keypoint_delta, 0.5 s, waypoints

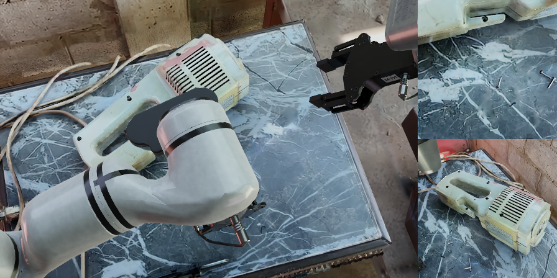R 143 638 333, -59 79 15, 24 -1 97, 45. L 30 752 190, 10 99 8, 91 -12 39, 3. Camera 790, 0 93 38, 100 0 0

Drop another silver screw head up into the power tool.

R500500500499500495501500504 L431481513573459552581469572
